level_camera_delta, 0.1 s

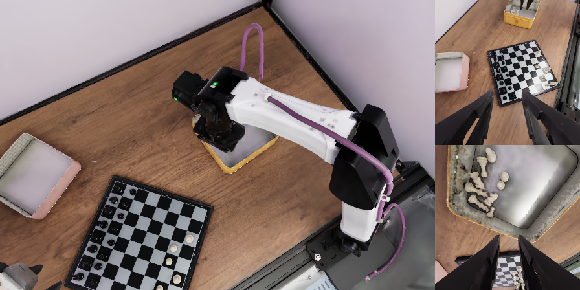R 12 656 247, -1 100 0, 88 1 -47, 28. L -295 547 -54, 38 75 55, 83 -1 -56, 43. Camera 750, 1 94 34, 100 -2 0

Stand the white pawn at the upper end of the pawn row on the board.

R515500539499508500501 L500500500500500500501
